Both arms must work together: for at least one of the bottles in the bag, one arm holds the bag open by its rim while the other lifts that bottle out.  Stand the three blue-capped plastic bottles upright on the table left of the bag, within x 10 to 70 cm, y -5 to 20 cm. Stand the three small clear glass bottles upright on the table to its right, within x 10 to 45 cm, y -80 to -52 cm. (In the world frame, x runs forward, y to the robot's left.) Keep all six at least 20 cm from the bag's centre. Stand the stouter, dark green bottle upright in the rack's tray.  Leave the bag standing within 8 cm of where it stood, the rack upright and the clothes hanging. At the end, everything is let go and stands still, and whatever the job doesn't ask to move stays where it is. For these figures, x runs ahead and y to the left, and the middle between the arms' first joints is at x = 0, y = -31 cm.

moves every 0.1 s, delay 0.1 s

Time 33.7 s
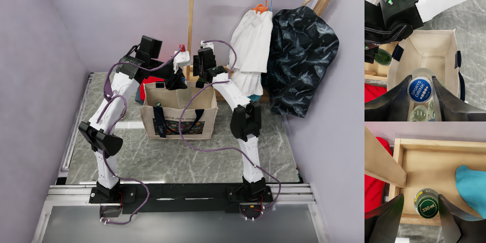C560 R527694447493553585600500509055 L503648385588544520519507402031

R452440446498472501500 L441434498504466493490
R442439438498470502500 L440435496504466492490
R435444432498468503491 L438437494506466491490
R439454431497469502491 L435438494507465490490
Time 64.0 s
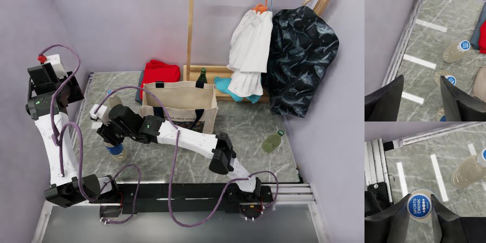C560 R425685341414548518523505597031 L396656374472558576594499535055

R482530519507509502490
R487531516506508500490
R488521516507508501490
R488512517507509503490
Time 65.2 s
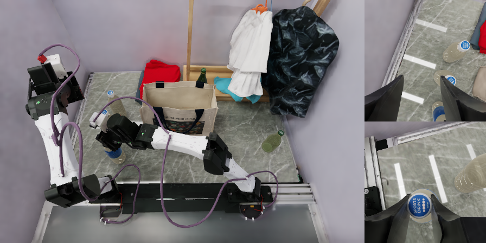C560 R420695342414546521525503597031 L396656374472558576594499535055

R503503512503505498490
R504503509502504497490
R505503507501503497490
R505503504501501497490
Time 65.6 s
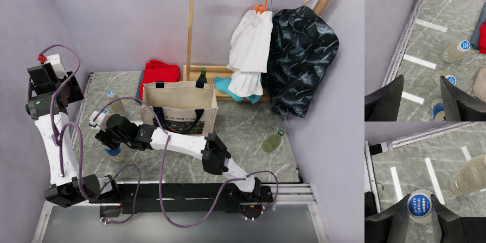C560 R420695345414545526529501596031 L396656374472558576594499535055

R505503501
R504503499
R504503498
R504503498
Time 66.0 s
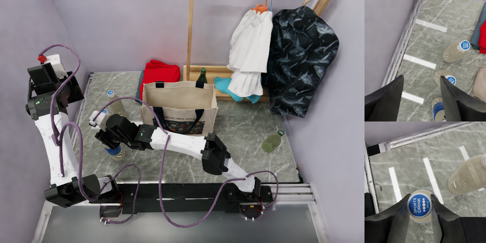C560 R420695345415545526529500596031 L396656374472558576594499535055

R503503498
R503503498
R503503498
R502503498
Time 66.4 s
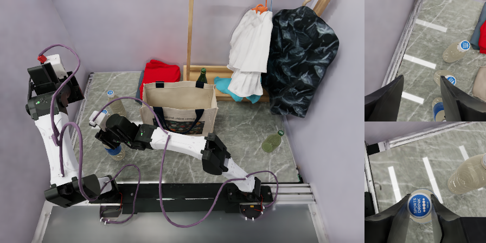C560 R420695345415546526529500596031 L396656374472558576594499535055

R502503499
R502502499
R502503499
R502502498
R501502498
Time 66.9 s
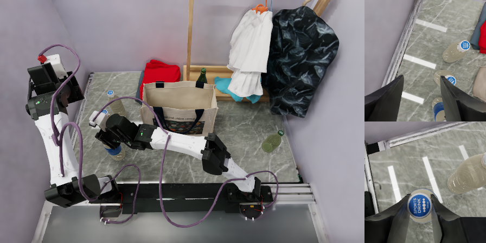C560 R420695345415546526529499596031 L396656374472558576594499535055

R501502498
R502502499
R502502499
R502502499
R501502498499500499525
R501502498499500499525
R501502499499500499524
hold
R498497500
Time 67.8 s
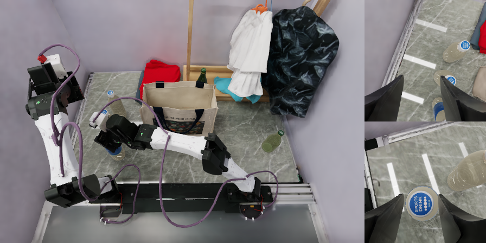C560 R421696345416549526528498596055 L396656374472558576594499535055

R498497499
R498496499
R498497500
R498497500
R498490500500500503500
R498484500500499504500
R502469503501496504500
R506454506502494505500
R522444518502491504500
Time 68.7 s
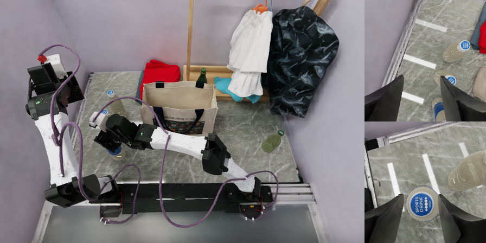C560 R421692344415546524527499596055 L396656374472558576594499535055

R539445530502489501500
R556455540502488497500
R564461544503486495500
R566470539503484495491
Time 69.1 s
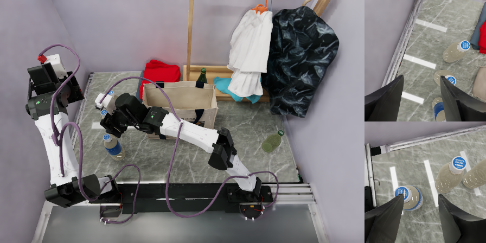C560 R433676358412543520522498598055 L396656374472558576594499535055

R566477533503482494491
R566485529502482495493
R567488527501481495500
R569494526501481496500
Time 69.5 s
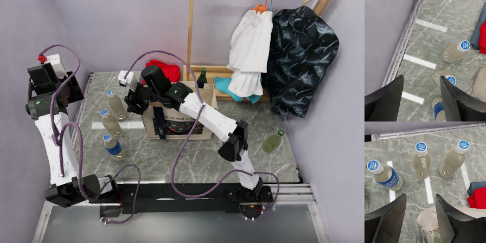C560 R453668374412545513512495599047 L396656374472558576594499535055

R571497525501481497500
R571509520500481497500
R570517515500480497500
R561529501498479497500
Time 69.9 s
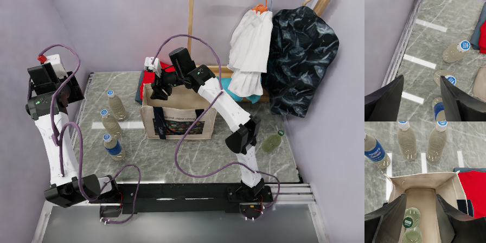C560 R476667387412546506503492600047 L396656374472558576594499535055

R553542489496478496500
R536556475493477495500
R523562470492478495500
R509557468492480497500
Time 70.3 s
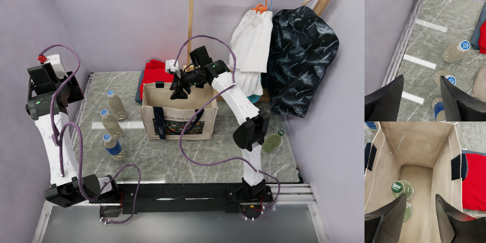C560 R491680388414551493488493599047 L396656374472558576594499535055

R503550470492483498500
R501535475493487500500
R499525479493490501500
R498518481493493501500
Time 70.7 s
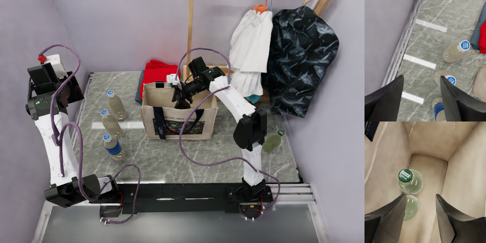C560 R492691384417553483478496597047 L396656374472558576594499535055

R498512484493494501500
R498509485494495501500
R497506486494495501500
R497506486494495501500
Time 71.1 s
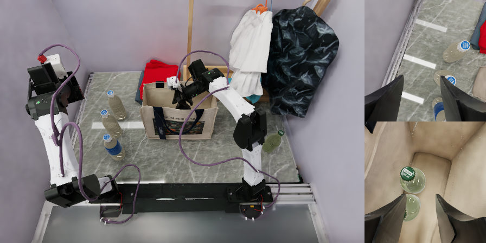C560 R492692383417554482476496597047 L396656374472558576594499535055

R497506486494495501500
R498507487494496501500
R499507490494497500500
R500508493495499499500
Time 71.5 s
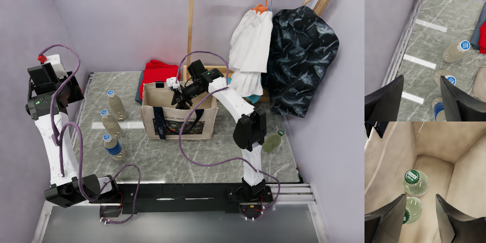C560 R491692381417551478473498596047 L396656374472558576594499535055

R501507497496500499500
R500507499
R500506501
R500505502
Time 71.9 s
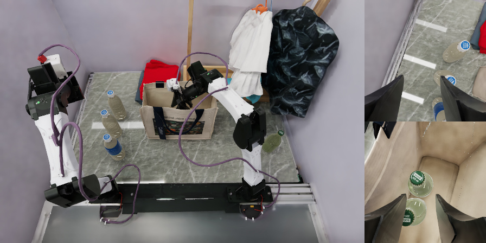C560 R491693380417551476472500596047 L396656374472558576594499535055

R500504502
R500504502
R500503502
hold
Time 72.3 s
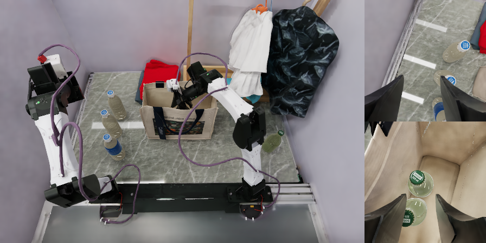C560 R491694380418551476472501596047 L396656374472558576594499535055

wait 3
R497503498501499500500
R494507495501497500500
R487514491501495500500
R481518488502493500500
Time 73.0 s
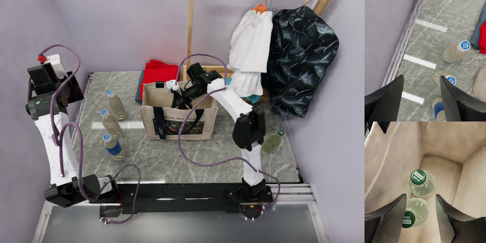C560 R491696378418552474472503596047 L396656374472558576594499535055

R478521489502494501500
R479520492503496501500
R482515497504498502500
R485510500504499502500
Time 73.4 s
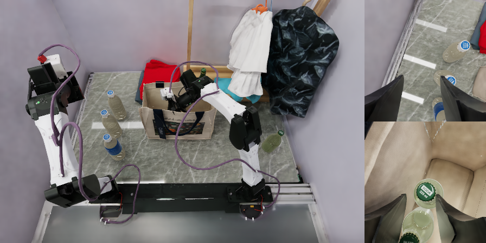C560 R485703373421552468466505594047 L396656374472558576594499535055

R488506503504500502500
R491504503504501501500
R494503504503501501493
R495501504503501501493
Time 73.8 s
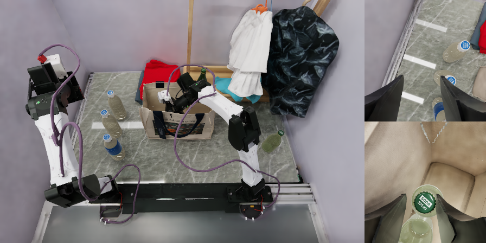C560 R483705373420551469466504594046 L396656374472558576594499535055

R496498504504500501495
R498499503
R498499502
R498499502
